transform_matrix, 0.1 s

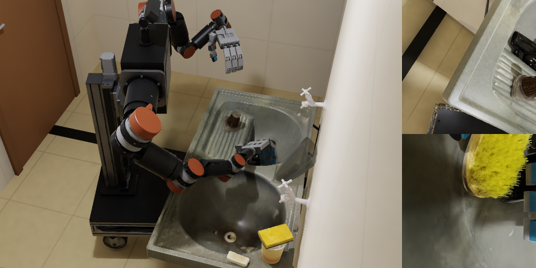R 583 -157 -101, 21 -43 -88, -84 -54 6, 69, tips -100 -55 142, -119 -140 144, -91 -155 141, -64 -172 138. L 410 360 163, 1 -1 -100, 72 -69 1, 99, tips -103 48 144, -132 166 143, -102 181 142, -71 192 139. Base. Head 0 43. Camera 343 -1852 1720, -1 73 -69, 100 2 0
right matrix: 0.501 -0.841 0.205 0.583 -0.728 -0.538 -0.425 -0.157 0.468 0.064 -0.881 -0.101; gripper: 0.069; thumb: -0.100 -0.055 0.142; index: -0.119 -0.140 0.144; middle: -0.091 -0.155 0.141; ring: -0.064 -0.172 0.138
left matrix: 0.695 0.719 0.009 0.410 0.719 -0.695 -0.008 0.360 0.001 0.012 -1.000 0.163; gripper: 0.099; thumb: -0.103 0.048 0.144; index: -0.132 0.166 0.143; middle: -0.102 0.181 0.142; ring: -0.071 0.192 0.139
base: 0.000 0.000 0.000
head: 0.000 0.748

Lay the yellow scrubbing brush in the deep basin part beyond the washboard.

right matrix: 0.502 -0.840 0.204 0.584 -0.728 -0.538 -0.425 -0.157 0.467 0.064 -0.882 -0.101; gripper: 0.074; middle: -0.091 -0.156 0.141; ring: -0.064 -0.173 0.139
left matrix: 0.694 0.719 0.008 0.410 0.720 -0.694 -0.007 0.360 0.000 0.011 -1.000 0.163; thumb: -0.103 0.047 0.144; index: -0.132 0.167 0.143
head: 0.000 0.747
